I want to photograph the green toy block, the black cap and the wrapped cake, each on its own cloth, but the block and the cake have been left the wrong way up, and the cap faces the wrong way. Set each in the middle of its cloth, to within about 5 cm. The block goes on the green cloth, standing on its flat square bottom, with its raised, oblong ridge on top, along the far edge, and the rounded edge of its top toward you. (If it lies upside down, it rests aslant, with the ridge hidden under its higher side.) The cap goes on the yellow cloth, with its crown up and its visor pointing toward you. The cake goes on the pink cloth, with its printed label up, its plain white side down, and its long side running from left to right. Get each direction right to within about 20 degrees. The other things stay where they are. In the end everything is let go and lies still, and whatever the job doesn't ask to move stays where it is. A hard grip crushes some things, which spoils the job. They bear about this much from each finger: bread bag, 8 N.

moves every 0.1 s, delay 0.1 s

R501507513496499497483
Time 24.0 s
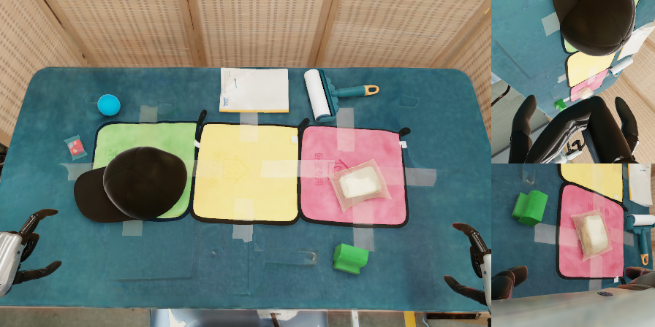C567 R595656268456575550502445584096e610591194 L406659276572561533505448585095e371595202

R501514526493499494483
R501516534492499493492
R500511524494499496500
R500511524494499495484
R501515528493498493484
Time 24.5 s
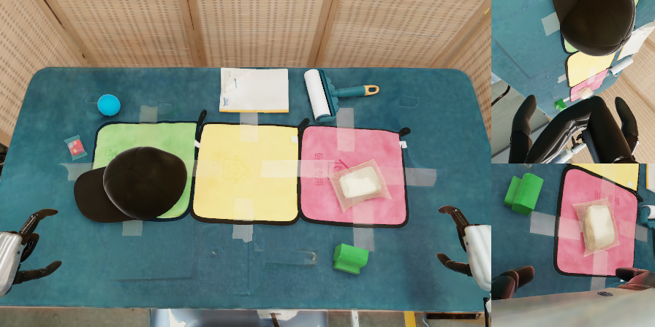C567 R596662279462583540496455589077e609589201 L406659276572561533505448585095e371595202

R500516534492497493494
R501511524494498494500
R501511524495498494484
R502516528493498492484
R500517534492498492494
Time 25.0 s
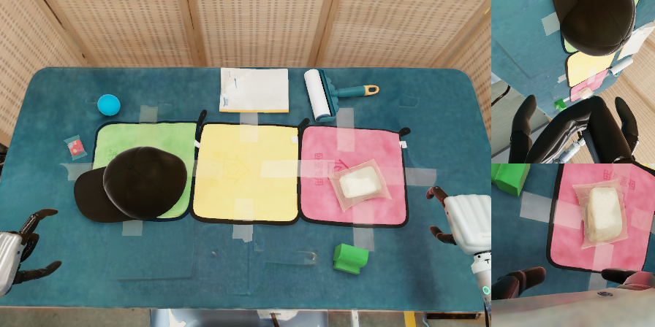C567 R597670293472592529488467594052e607588211 L406659276572561533505448585095e371595202

R498511524495498495500
R499512523495497494492
R501516528494497492492
R499517533493496491500
R497513523495497494500
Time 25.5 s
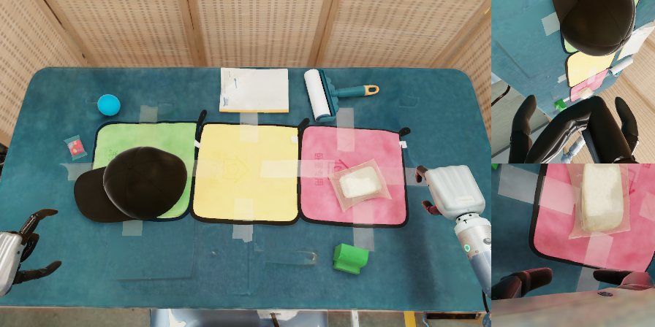C567 R598677307484597517480480596041e603589222 L406659276572561533505448585095e371595202

R498513523495497494500
R500517527494497492500
R498517531494496492500
R497514522496497495500
R497515514497497495500
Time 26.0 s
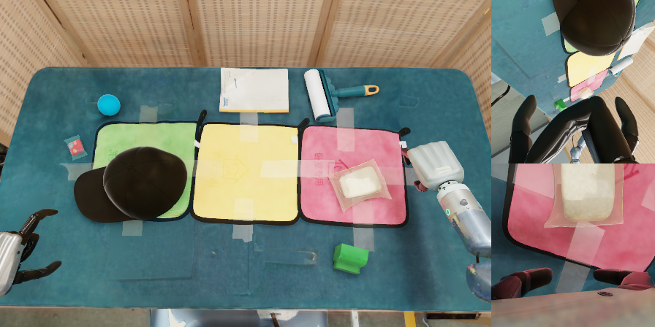C567 R599684320495600508474491596041e597593233 L406659276572561533505448585095e371595202

R497517510497497496500
R496517508497498496500
R497514506498498497500
R497511505498499498500
R498508504499498497500
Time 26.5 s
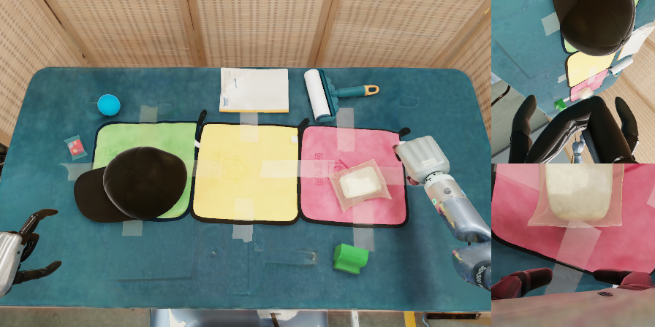C567 R598691325501600504470497595041e593599237 L406659276572561533505448585095e371595202

R497507504
R498507504499499499500
R498507504498499498500
R498507504
R498505502
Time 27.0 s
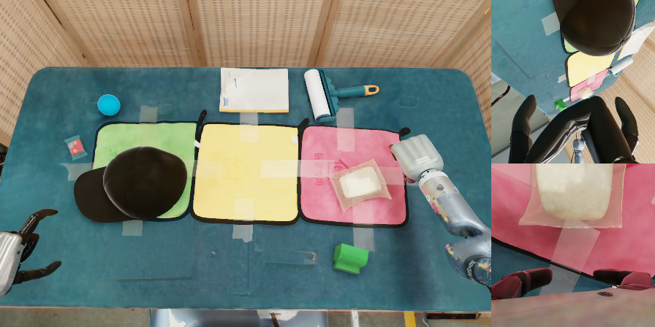C567 R598694327504600502469499595041e590602239 L406659276572561533505448585095e371595202

R498502501
hold
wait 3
R498513499
R496525498
R488529493
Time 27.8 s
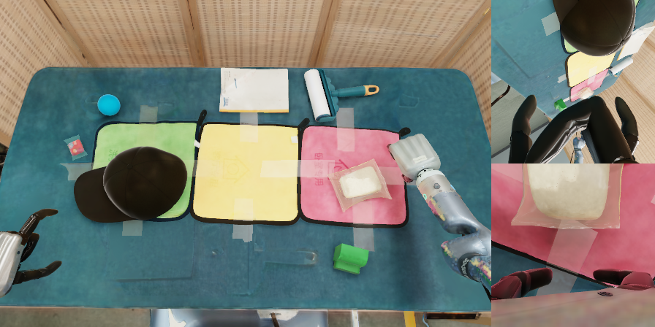C567 R598697328505600502469500595041e589605240 L406659276572561533505448585095e371595202

R484523492
R482511493
R481503493
R482499493
R484498493500503503500
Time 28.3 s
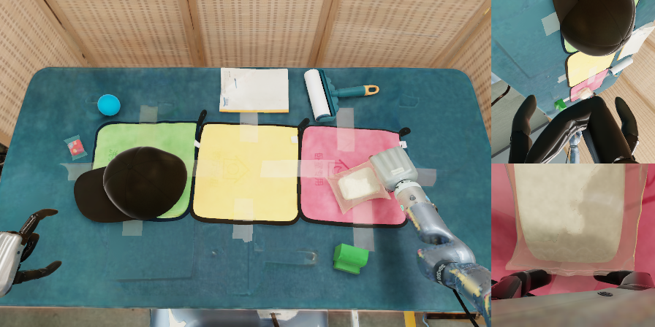C567 R589705324506600501467501594041e587610239 L406659276572561533505448585095e371595202

R482499490499505506500
R481499488498507508500
R476500486498509509500
R471500485498510510500
R477499490498507509500
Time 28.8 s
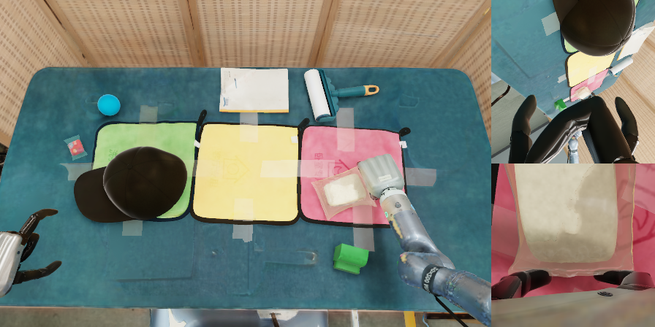C567 R577705318495600498476500597041e589608239 L406659276572561533505448585095e371595202

R478498492499507508500
R475497490499508509500
R473500490499507509500
R473500491499507508500
R469500491499509510500
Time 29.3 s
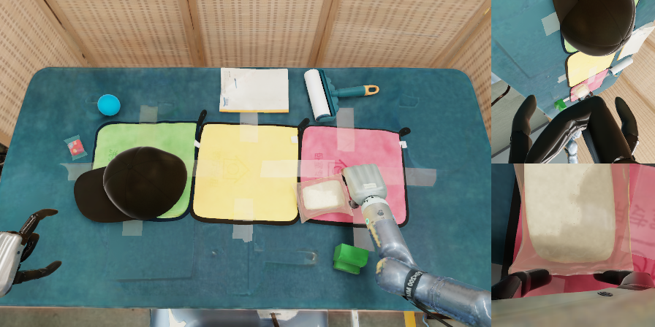C567 R565705313480598498488500599041e587607240 L406659276572561533505448585095e371595202

R471500492499507509500
R472500492500507508500
R469499493500508509500
R470501493500507509500
R471501494500507509500
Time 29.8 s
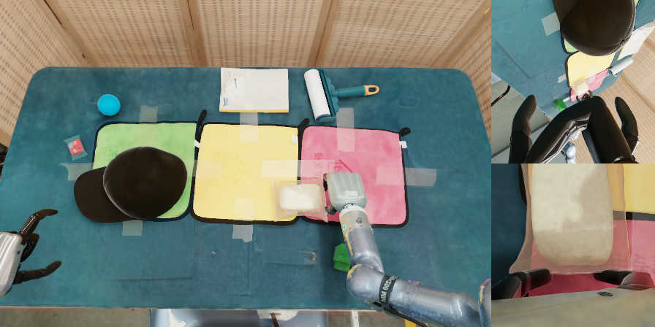C567 R549705309465594500501500600041e583611241 L406659276572561533505448585095e371595202

R468500494500508510500
R470500495500507508500
R470501496501507508500
R468501497501508510500
R470501496501507509500
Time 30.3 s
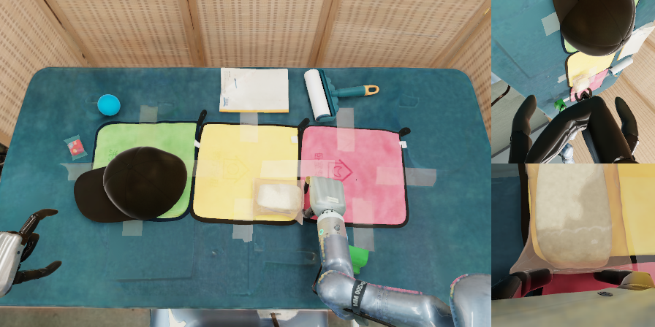C567 R535705307452587507514500599041e577619242 L406659276572561533505448585095e371595202

R471500498501507508500
R468500500502508509500
R470500499502507508500
R470501500502507508500
R467500503503508509500
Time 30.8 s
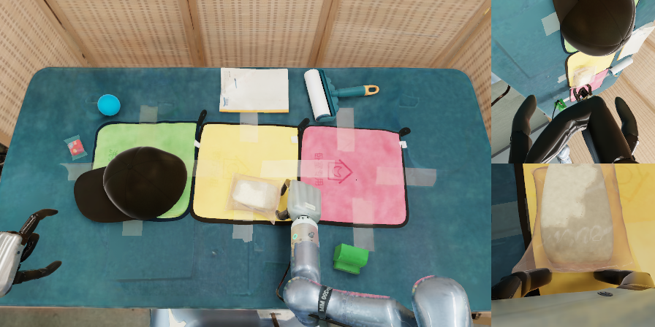C567 R520705307441579517527500596041e567627242 L406659276572561533505448585095e371595202

R470500501502506508500
R469500501502506508500
R468500505503508509500e464508500
R475500501502504506500e473502504
R484500500501502502500 L512505508498499503500
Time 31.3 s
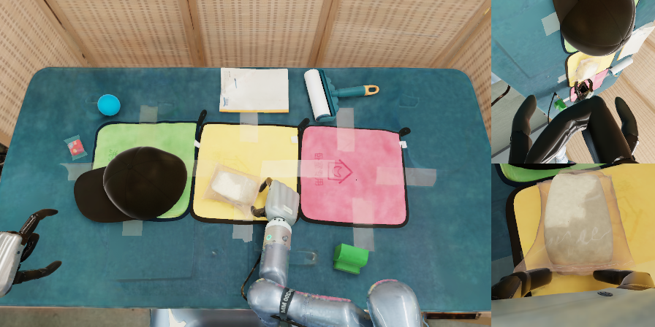C567 R504705309432568528538500592041e554633241 L406659276572561533505448585095e371595203

R491500503502504502500 L524509516497499506500
R485500502502504504500 L532510520496499505500
R490501500501502503500 L531511520496499506500
R496500500e492492507 L531511520496499506500
Re494490510 L532510520496499506500
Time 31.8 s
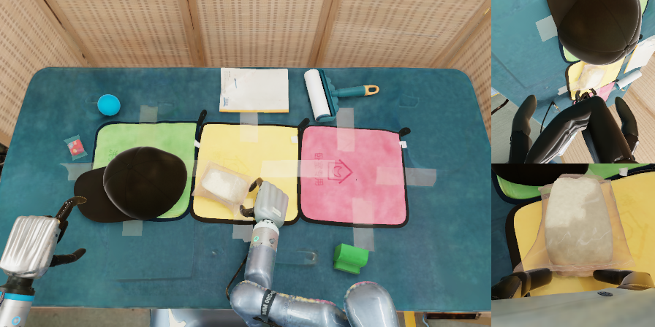C567 R499705309430564533542500591041e547634240 L417664284562572531509453588095e372600209

R507497498 L532510520496499506500
R513496496 L532510520496499506500
R517496495 L532511520496499506500
R518485495501500501511 L532510520497499506500
R517474494501498504511e529481512 L532510520497499506500
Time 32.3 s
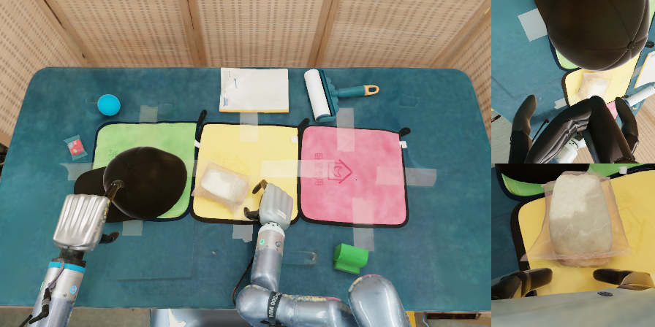C567 R502703307430563532541500591041e550630243 L432669294550582527514461591095e379610221

R519468496502498504500e532477512 L531510520497500506500
R521471496502497505523 L531510520497500507500
R519473495503495508523 L530510520497499508500
R520474495503495508513 L532510520497500507500
R518475494502495509524 L531510520497500507500
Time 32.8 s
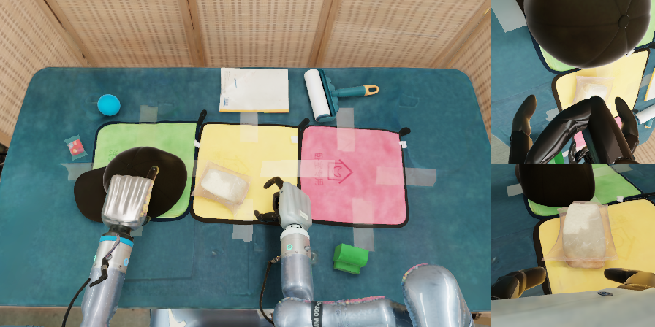C567 R509689304420553529535502594060e567621246 L446675304537590523519468593095e393619235

R516476494502494509524 L531511520497500508500
R517477494502494508514 L531511519497500508500
R516476494502494509511 L531511519497500508500
R515478494501495508510 L530510518498501507500
R514481494501496507507 L527509515498501506500
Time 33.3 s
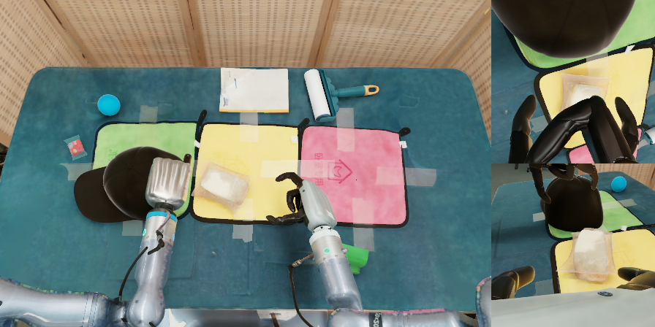C567 R516676300410537521524503597085e584611241 L461681314523596519523476594095e411623246

R510485495501496505500 L520507511498501505500
R510488496500497504500 L512503506
R508488496500497505500 L504501502
R508489497500497504500
R507492497500498503500
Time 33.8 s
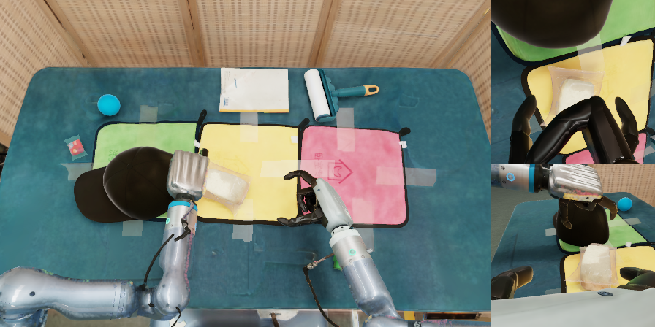C567 R520669298405527516518505598087e593603236 L467683318518597517525479595095e419624249

R506493498500499502500
R504494498500499502500
R504493498501498502500
R504494498501498502500
R505494499500499502500 Le504496503
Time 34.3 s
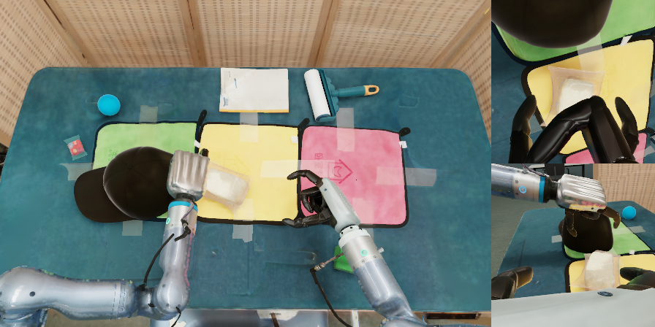C567 R522665297404523513514505599087e596600233 L467683318518597517525479595095e420624249

R504497499 Le504496503
R502499500
hold
hold
hold
hold
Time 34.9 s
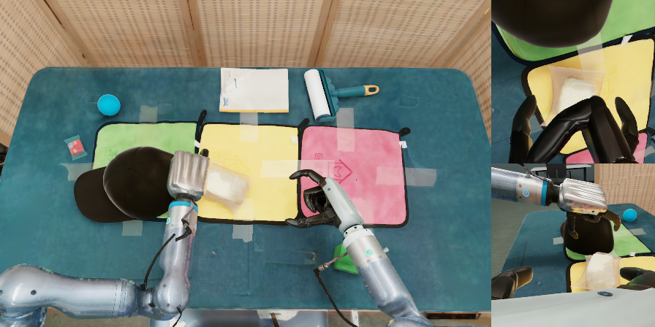C567 R523664297403522512514505599087e597598231 L467683317518597517525479595095e420623250

hold
hold
L513508500501503500500
L525517501501507500500
L525517498500507500500
L522517499500506500500
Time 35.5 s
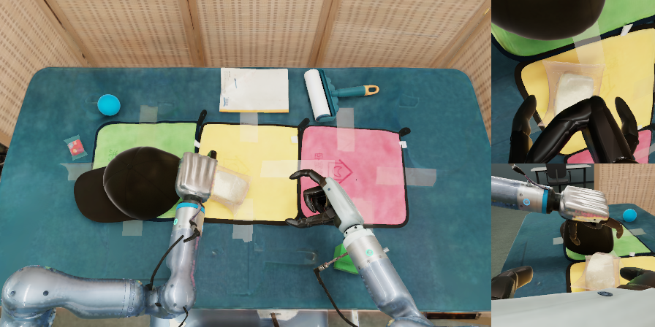C567 R523664297403522512514505599087e597598231 L473687318518597517530478593095e423625250

L521518500500506500500
L520517499499506501500
L512516499500503501500e513502500
L506516499e512502500
L503516498
